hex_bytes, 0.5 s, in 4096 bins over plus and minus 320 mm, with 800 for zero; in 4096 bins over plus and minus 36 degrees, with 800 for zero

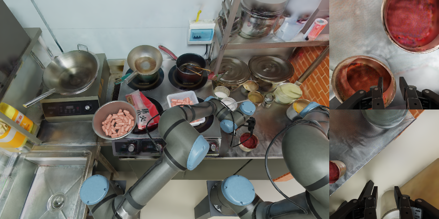R 732 897 332, 0 100 -1, 76 0 -65, 35. L 416 1115 562, 2 100 6, -27 7 -96, 35. Camera 1183, -1 84 55, 100 2 0

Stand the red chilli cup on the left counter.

8008008008008008009A57FD7FB7F07F57FA800FFA
